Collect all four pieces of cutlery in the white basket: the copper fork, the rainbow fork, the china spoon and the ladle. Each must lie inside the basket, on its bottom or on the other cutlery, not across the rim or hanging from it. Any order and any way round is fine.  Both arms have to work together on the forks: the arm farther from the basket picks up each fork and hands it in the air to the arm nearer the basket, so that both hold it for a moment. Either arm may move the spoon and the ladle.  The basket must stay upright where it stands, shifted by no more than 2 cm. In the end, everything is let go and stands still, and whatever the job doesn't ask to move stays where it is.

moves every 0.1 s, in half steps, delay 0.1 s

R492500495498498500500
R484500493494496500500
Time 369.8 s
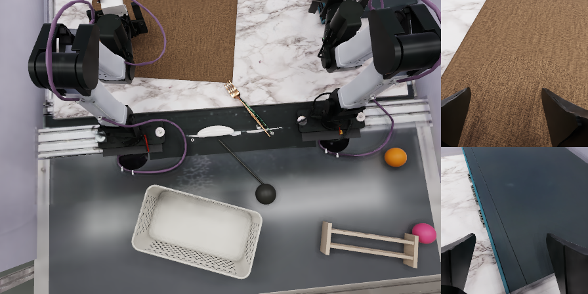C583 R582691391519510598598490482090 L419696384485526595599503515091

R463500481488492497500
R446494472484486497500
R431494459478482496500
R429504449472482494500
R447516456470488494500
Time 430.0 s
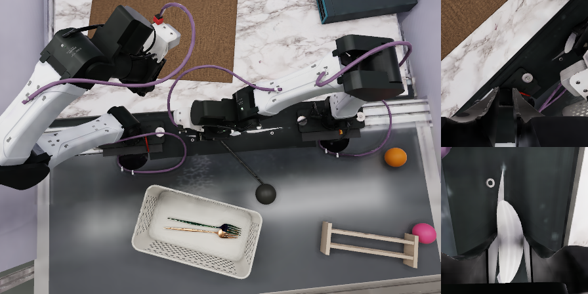C583 R492710288450587495482495598031 L457669316531592523572492432019

R510508501500500494470
R510508501
R510508501
R510508501
R510508501
R510508501
R510508501
R510508501
R510508501
R510502501
R510496501
R510472501
R510450501
R507418490498502494490
R496386478498504498490
R473362450494510506490
R461352425493514512490
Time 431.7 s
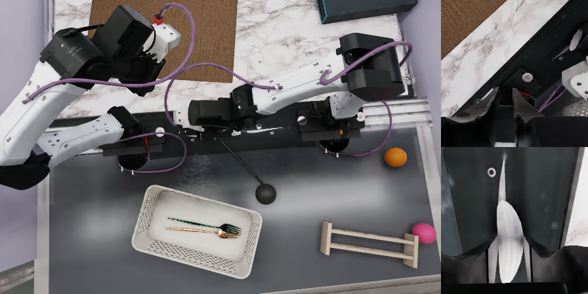C583 R493706287457590495482497598031 L457669316531592522573492432019

R466374413491518509490
R474398416492522505490
R479424424492526501490
R487448451496522500490
R486450449496522500490
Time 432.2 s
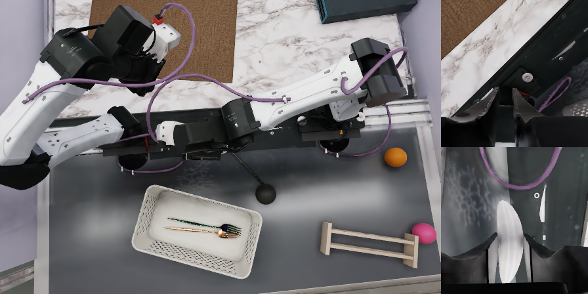C583 R486689270452588494489501599031 L457669316531592522573492432019

R482440445496522504490
R471428428493524508490
R476434442493518510490
R480438444493520508490
R480440444496522506490
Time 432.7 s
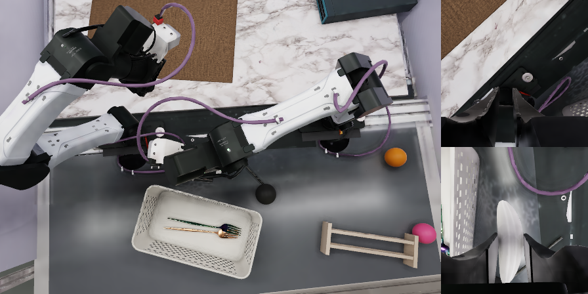C583 R483685258452588495498504600031 L457669316531592522573492432019

R473434434495524508490
R472436418493524510490
R478440420491524509490
R479442428493526510490
R479448428493526512490
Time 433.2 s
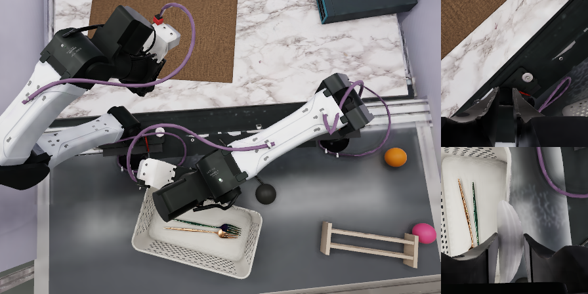C583 R477680242451587497507508599031 L457669316531592522573492432019

R479452424493528512490
R481456425491528511490
R481470425491528511490
R483484429491528513490
R487484451495524512490
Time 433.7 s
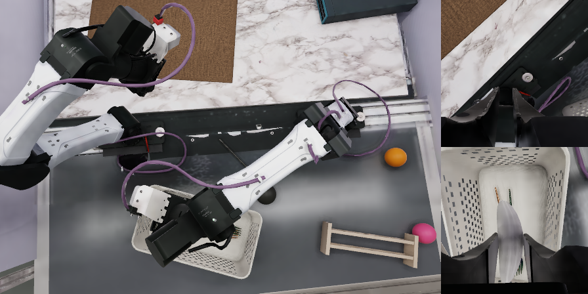C583 R472679225447585498519514597031 L457669316531592522573492432019

R491504463495520512490
R490518473495516512490
R489504485495514514490
R489524491497510512490
R488532493497506512490
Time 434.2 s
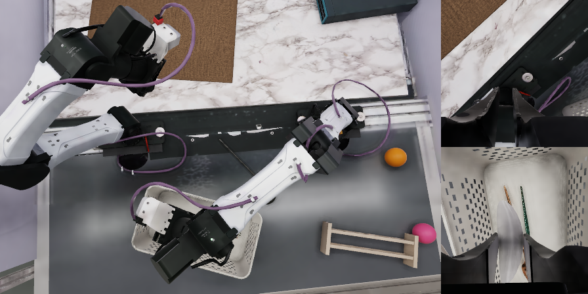C583 R472688218447585502527515595031 L457669316531592522573492432019

R488536495497504512490
R488528493497504514490
R483510489495504516490
R479500488495504518490
R481494489495504516490
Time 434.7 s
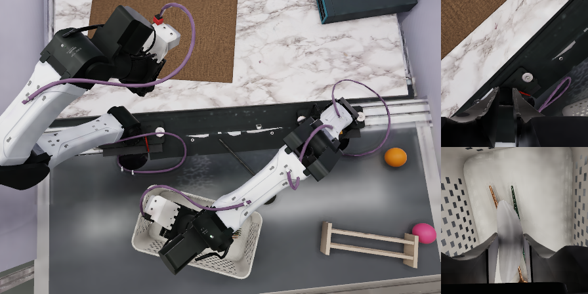C583 R473702219448585503528514595031 L457669316531592522573492432019

R485486491497504514490
R486486493497504512490
R488486493499502512490
R490492497499502510490
R492494497501502508490
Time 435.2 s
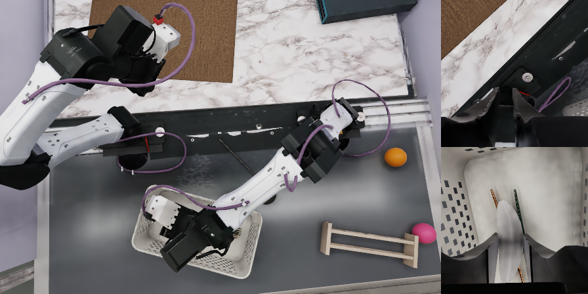C583 R472705218445584501528517595031 L457669316531592522573492432019

R490490495501502508490
R490490495501502508490
R492490497501502508490
R492486497501502508490
R494484500501502508490
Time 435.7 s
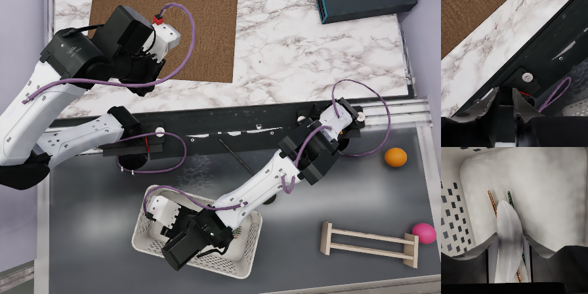C583 R471707218445583501528517594031 L457669316531592522573492432019

R496482500502502506514
R498482500502502506514
R500484502502502504513
R500484504
R500484504
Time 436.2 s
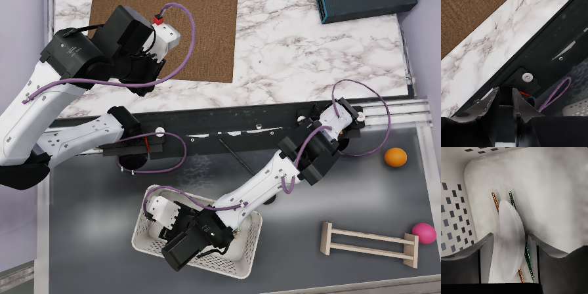C583 R471707217443583500528519594043 L457669316531592522573492432019

R500486504
R502486502
R502486500
R500486498
R500486498
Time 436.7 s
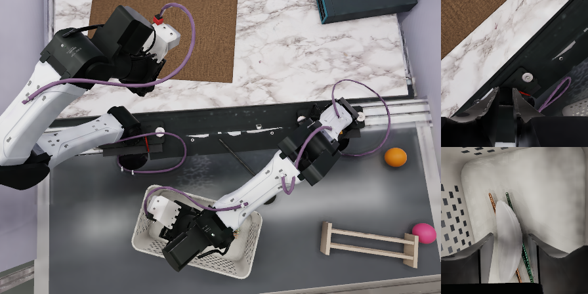C583 R471707218443582503528517594043 L457669316531592522573492432019

R498486498
R498486498
R498486498
R498486498
R498486498
R496486496
R494488496
R494488494
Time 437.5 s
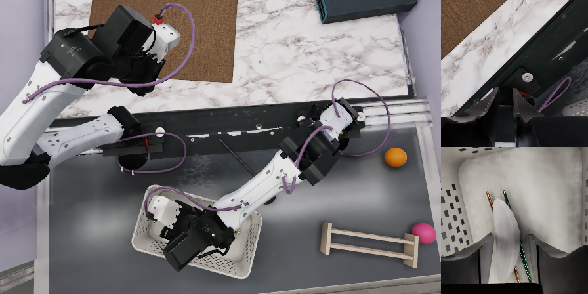C583 R471707219444583503529516595043 L457669316531592522573492432019

R494490494
R494494496
R494496496
R494496496
R496496496
R496496496
R496496496
R496496496
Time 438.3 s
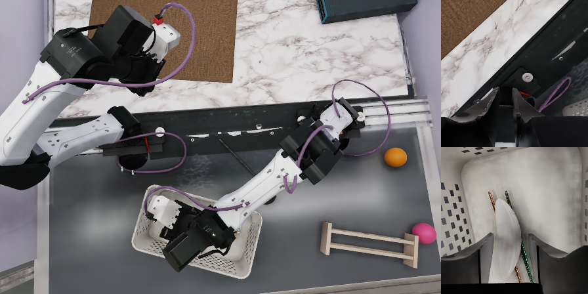C583 R471706218443582503529516594043 L457669316531592522573492432019

R496498496
R498498498
hold
hold
hold
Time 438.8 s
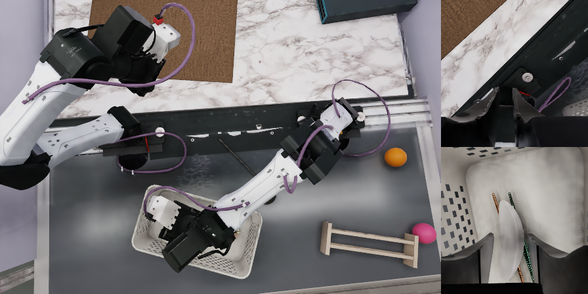C583 R471706218442582502528518594043 L457669316531592522573492432019

hold
R502490500
R502476500
R502442502
R504414502
R510386507
R515372511504502496500
R538392529509504491500
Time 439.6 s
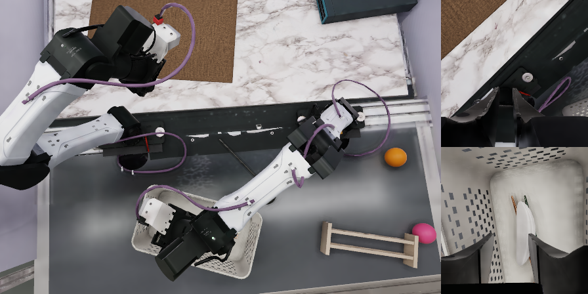C583 R468691216439580499528522594043 L457669316531592522573492432019

R559418544515508485500
R586466562520512477500
R595492573522516477500
R589506572521518479500
R589520576521520481500
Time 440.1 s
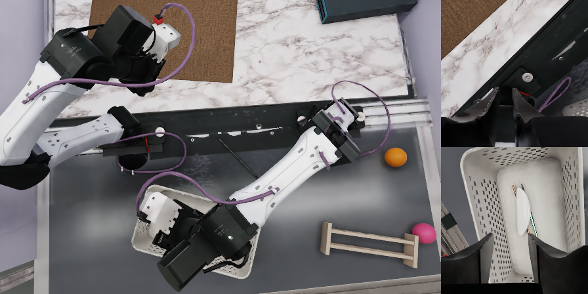C583 R476672220442581502533521592043 L457669316531592522573492432019

R585528576521522483500
R589538578523522482500
R591540579523522484494
R589538578521522485494
R589542580521522485495
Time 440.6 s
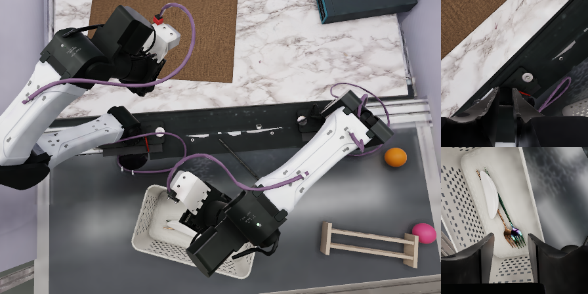C583 R491671231449585511544514589040 L457669316531592522573492432019

R566536565521516487500
R564542561521516487493
R568552561521516487494
R585564570525518484500
R570552561523516488500
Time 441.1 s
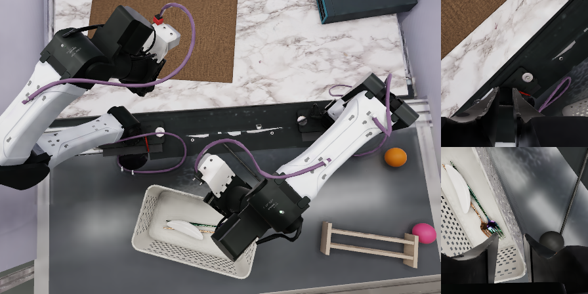C583 R503674239454587519552510585032 L457669316531592522573492432019

R566550559521516489500
R566558561521516489500
R577572568525518486500
R570580561523516488500
R556580552521514489500
